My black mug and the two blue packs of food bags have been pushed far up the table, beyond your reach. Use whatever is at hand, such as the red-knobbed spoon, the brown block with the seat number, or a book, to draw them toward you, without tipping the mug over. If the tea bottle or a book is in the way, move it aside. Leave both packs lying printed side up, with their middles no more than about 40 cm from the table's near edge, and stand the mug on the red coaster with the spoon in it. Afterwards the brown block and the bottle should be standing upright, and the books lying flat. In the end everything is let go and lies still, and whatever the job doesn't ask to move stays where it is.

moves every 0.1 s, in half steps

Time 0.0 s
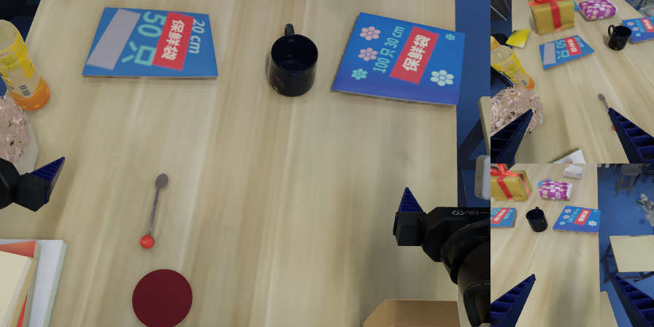C564 R565660323498557582600501502104e561658217 L433663338533558575592499460104e408650230

L512514497498496500500
L526530494496494500500
L543544489494494500500
L547552488494490502500
L549550488494490502500
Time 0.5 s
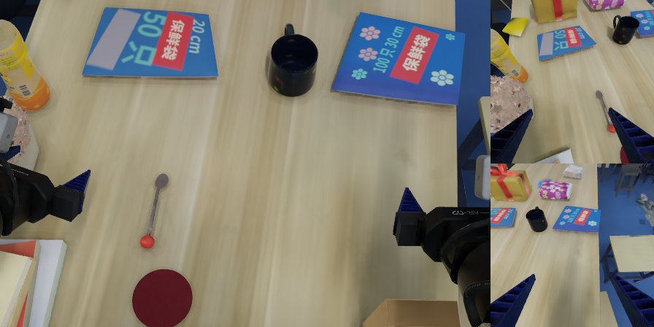C564 R565660323498557582600501502104e561658217 L440672337526561574595499467104e415654228

L551548488494492500500
L551550488494492500500
L553556486492490501500e523508488
L533536491494494500500e494498496
L531536490496496502500
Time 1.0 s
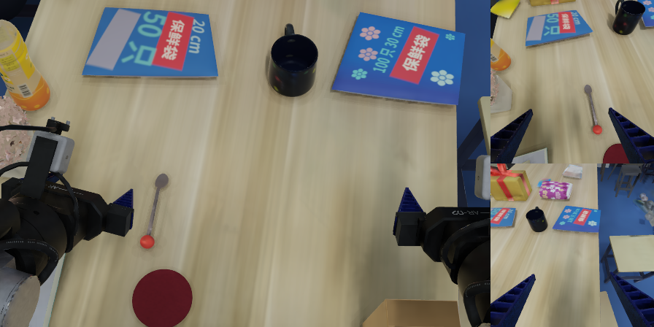C564 R565660323498557582600501502104e561658217 L451683334519565573597499475104e422656226

L535548491494490502500
L555560484492490501500e524506498
L533534491496496500500e490498507
L529534492496498502500
L528540496496494502500
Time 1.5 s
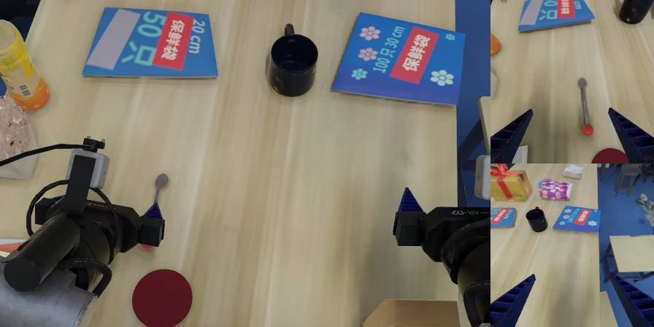C564 R565660323498557582600501502104e561658217 L459694332513568572598500483104e427658225

L535544491494496500500e501500512
L524534494496496500500e483496517
L516526497498498502500
L514522497
L508520499e483496513
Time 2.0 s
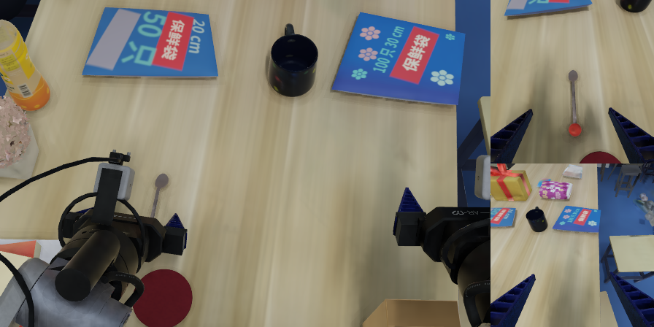C564 R565660323498557582600501502104e561658217 L464701331511570570599499485104e428658226

L504518500e475492516
L502514500
L504512500498500500500
L502514500
L504512500e487496511
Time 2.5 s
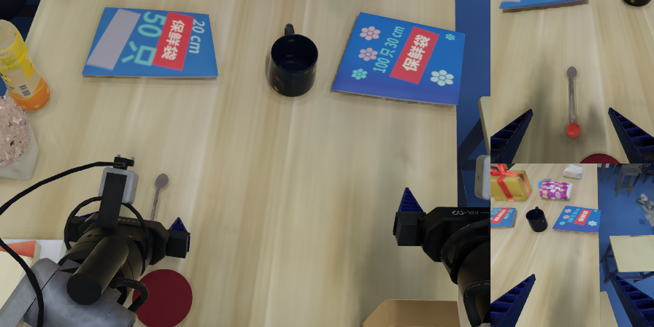C564 R565660323498557582600501502104e561658217 L465705331511571570599499486104e425657228

L504512500e483494513
L500506502
hold
hold
hold
hold
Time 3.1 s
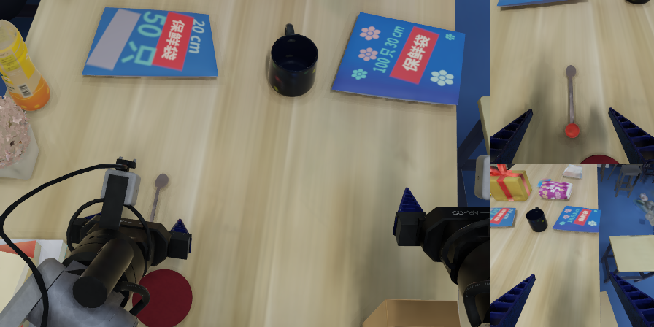C564 R565660323498557582600501502104e561658217 L465706331511571570599499486104e423656230

L500512500500498502460
L502526498500498502460
L504532496500500500460
L500530496500500500470e492498503
L500528496498500500482e490496505
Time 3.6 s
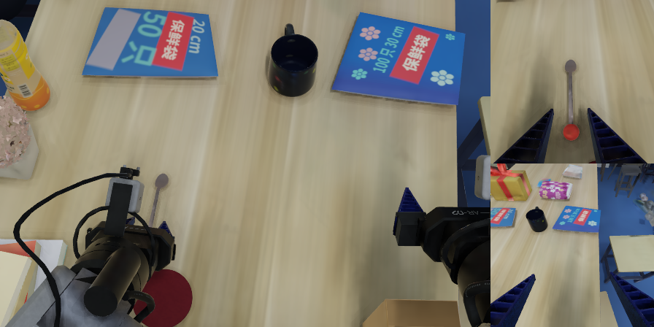C564 R565660323498557582600501502104e561658217 L465711331510570570599499487047e423657229

L500518498500500500493
L502512500
L500514498
L500514498e492496507
L500514496e491496509
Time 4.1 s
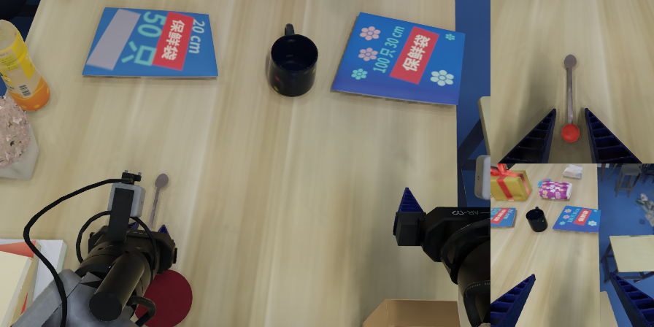C564 R565660323498557582600501502104e561658217 L465715331510570570599499487041e422656230

L500512500
L500512500
L500506500
hold
hold
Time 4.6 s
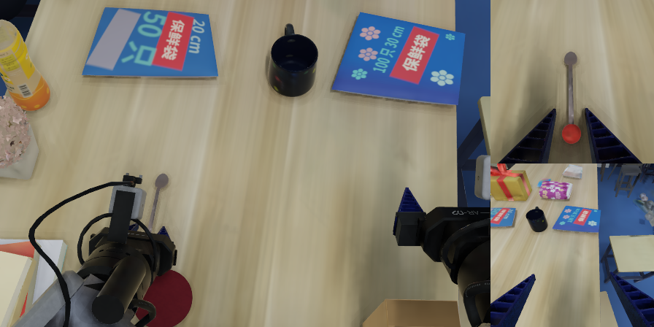C564 R565660323498557582600501502104e561658217 L465717331510570570599499487041e422656230

hold
L502500500500500500460
L502500500500500500460
L500500500500500500475
L500500500500500500495
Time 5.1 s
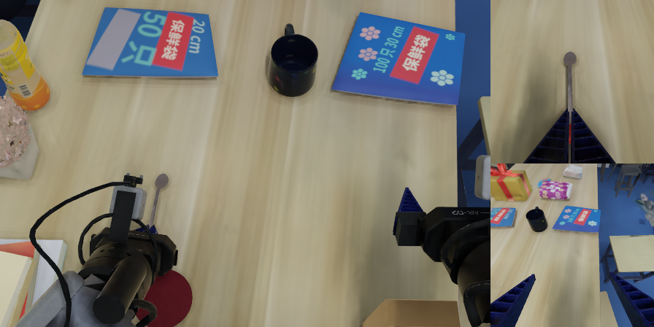C564 R565660323498557582600501502104e561658217 L465717330510570570599499487005e422656231

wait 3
L500478500
L500456500
L510422519499498490496
L517402535498496480496
L526400556500494470496
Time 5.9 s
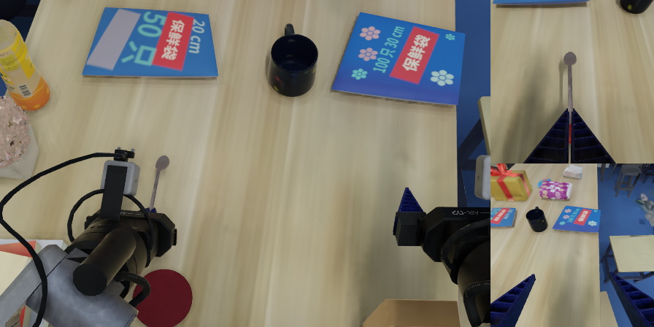C564 R565660323498557582600501502104e561658217 L468702334516571569599489489005e420655236

L531416562497492464496
L527424566497492462496
L527428564495492464496
L520442553496492470496
L517454541498492476496
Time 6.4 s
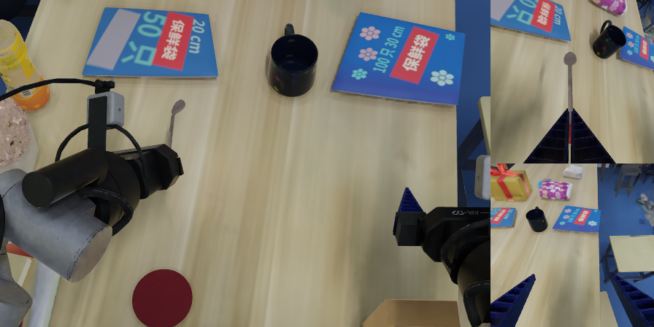C564 R565660323498557582600501502104e561658217 L476686347532567567592461495005e422652248

L506478522499496488496
L501490508
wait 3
L500500502e500500500
L502500502500498498496e502500502
L504500506498494494496e502500504
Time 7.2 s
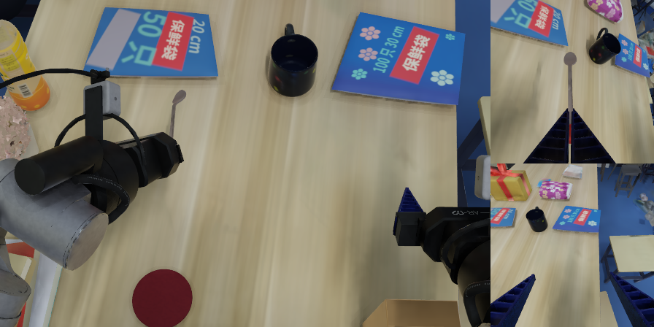C564 R565660323498557582600501502104e561658217 L477683350534565568589455499005e423652250

L507500508497492492496e504498506
L511500509497492490496e505498508
L515500511495490488496e507498510
L517500513495488486496e509498511
L519500515495486484496e509498511
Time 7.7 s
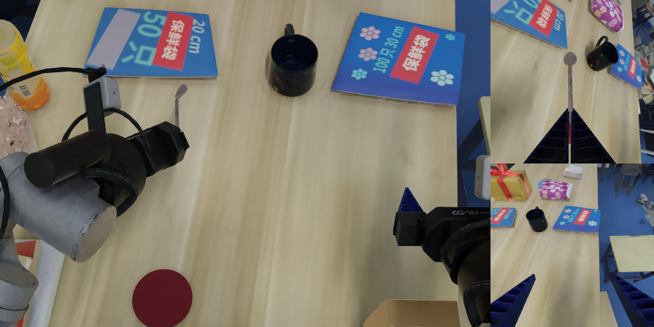C564 R565660323498557582600501502104e561658217 L479683353534564569584447508005e424651251

L519502517495484482496e507496513
L522500518494482480496e509496515
L523500518492482481496e511494517
L526500520492480479496e512494519
L526498522492478477496e514494519
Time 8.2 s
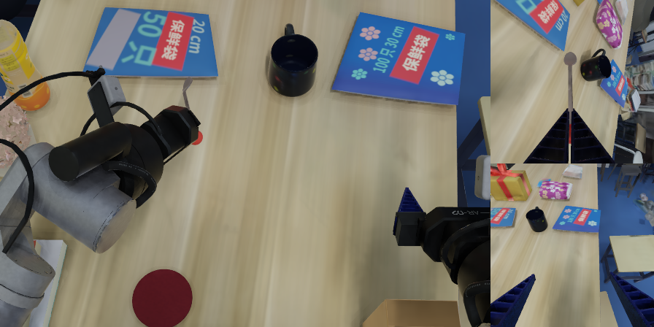C564 R565660323498557582600501502104e561658217 L484683357534562571570433526005e426650255

L526500520490478475496e514494519
L528498522490478475496e514492521
L530498524490478473496e514492521
L530498524492478471496e516492521
L528498524490476471496e516490519
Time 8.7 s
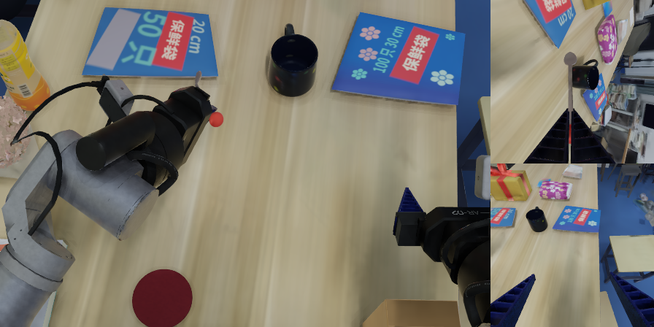C564 R565660323498557582600501502104e561658217 L491682364534560572540421547005e430648261

L530498524490476471496e516490523
L532494526490476471496e516488523
L530498524490476471496e518488521
L530494524490476469496e518488521
L530496522490476469496e516488521
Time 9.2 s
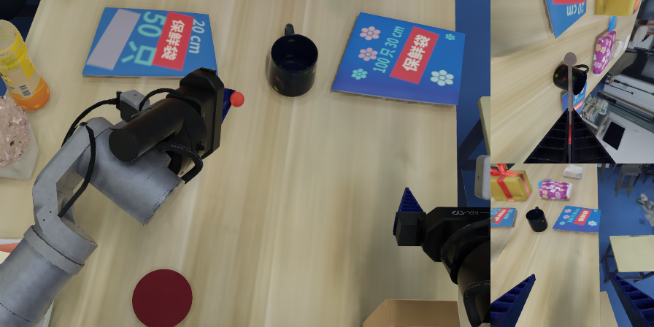C564 R565660323498557582600501502104e561658217 L499680370534558574504420560005e434645266

L528492524490478469496e516486521
L530494524490478469496e518486521
L528492524489478467496e518486521
L528492520490480469496e518486519
L526492522490478469496e518484519
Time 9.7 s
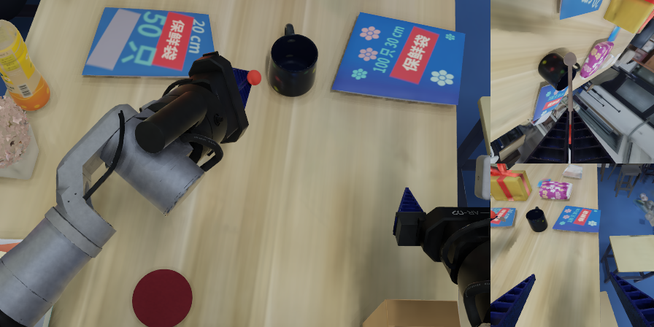C564 R565660323498557582600501502104e561658217 L505678377535555576467431565005e437641271

L526490522490480469496e518484519
L526490520492482469496e517484517
L522490520492480469496e515484517
L523490516490482473496e517484517
L522488518490484473496e517484515
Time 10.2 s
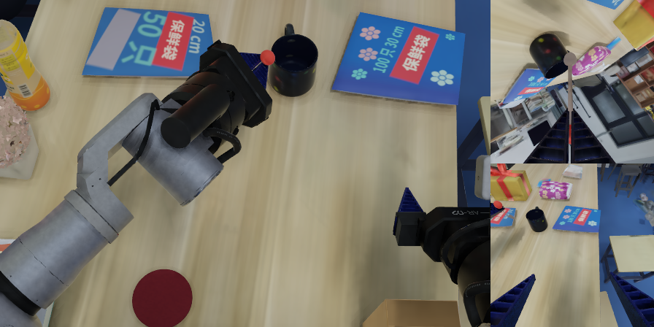C564 R565660323498557582600501502104e561658217 L511675382536552578438451561005e441637275

L522486518492484473496e515486513
L517490517492486473496e513486513
L519488515494488474496e513486511
L515490515492486475496e513486511
L515488513492488477496e513486511
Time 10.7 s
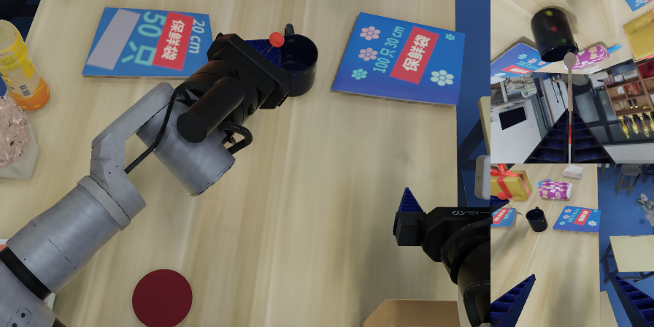C564 R565660323498557582600501502104e561658217 L515671386538548579420474554005e445634278

L513488513494490478496e511488509
L513490511494490480496e511488509
L513492509495492482496e511488507
L513490509495494484496e511490507
L509492509495494486496e508492505
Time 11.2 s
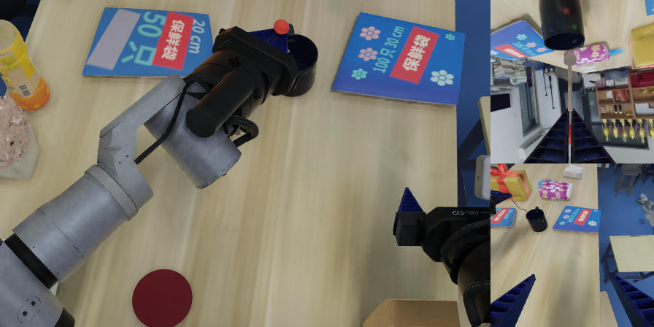C564 R565660323498557582600501502104e561658217 L517669390540546580413492548005e447631280

L509492507497494486496e508492505
L506494506497494488496e504494504
L506496504497496492496e504496504
L504496504e504496502
L504498500e502498500
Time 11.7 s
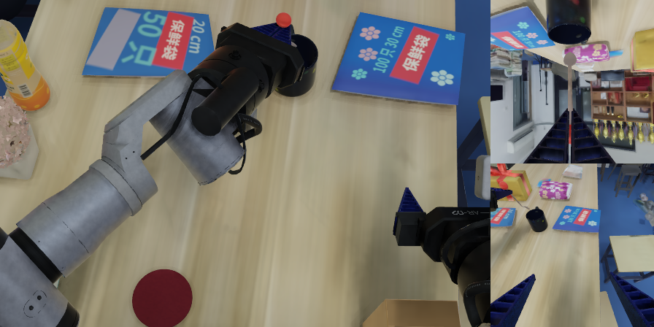C564 R565660323498557582600501502104e561658217 L518667391540544580411500545005e449629281

Le500500500
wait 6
L500514500
L500526500
L498536500
L496536502498498498496
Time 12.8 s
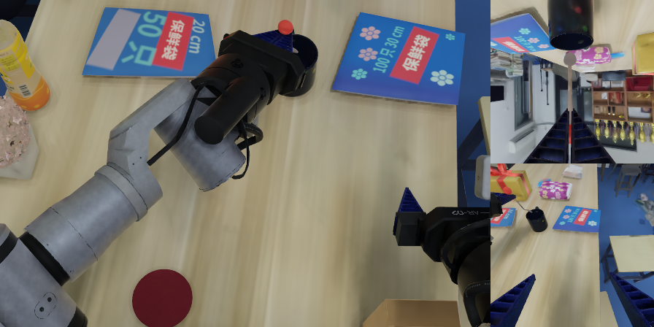C564 R565660323498557582600501502104e561658217 L519672391540544580411500545005e451630281

L496538502
L496534502498500500496
L496534500
L496534502
L498530498496498502496
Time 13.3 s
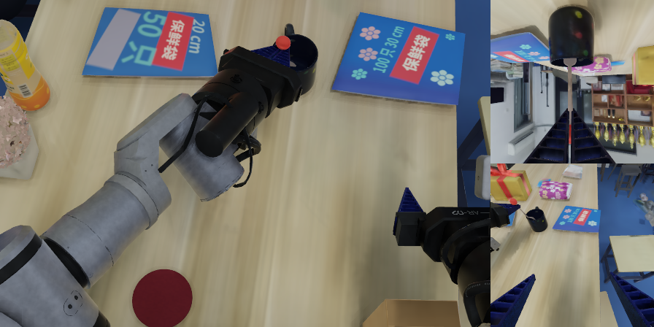C564 R565660323498557582600501502104e561658217 L519680391540545580411500545005e456630280

L494524498494498504496
L493514492492500503496
L493510485492500505496
L488508481492500507496
L494510478488502505496
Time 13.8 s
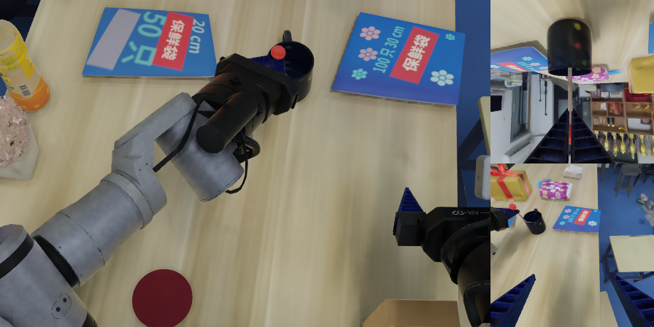C564 R565660323498557582600501502104e561658217 L517684388538553576410500544005e453629281

L492512481485502507496e473480518
L491512483483500509496e482472522
L493508483483502513496
L492510481479502514496
L490510481479500512496
